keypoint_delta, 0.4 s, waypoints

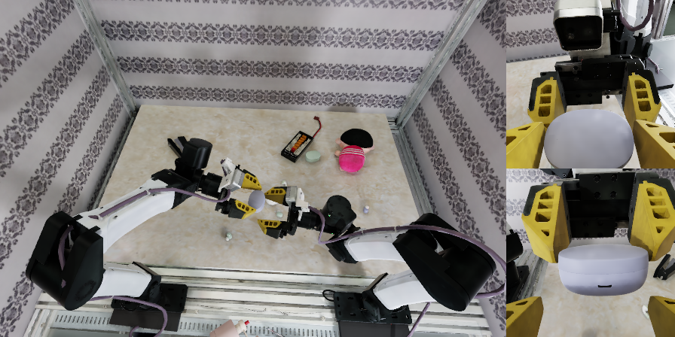R 33 642 319, -98 -3 22, 22 0 98, 71. L 7 607 329, 95 23 -22, -23 1 -97, 58. Camera 837, 0 82 57, 100 -1 0

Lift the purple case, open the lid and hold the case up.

R487490506502494509503489500 L500500500501500504499500495
